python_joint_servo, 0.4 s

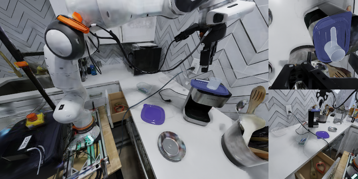R joints -15 10 -12 -74 2 102 44, 614 -286 370, 26 -14 -96, 92 34 20, 70. Camera 157 -478 515, 35 74 -57, 90 -44 -2
arm.servo_j([-0.257, 0.166, -0.214, -1.292, 0.039, 1.787, 0.766])
arm.gripper.move(0.070)

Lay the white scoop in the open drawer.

arm.servo_j([-0.291, 0.319, -0.219, -1.079, 0.098, 1.731, 0.795])
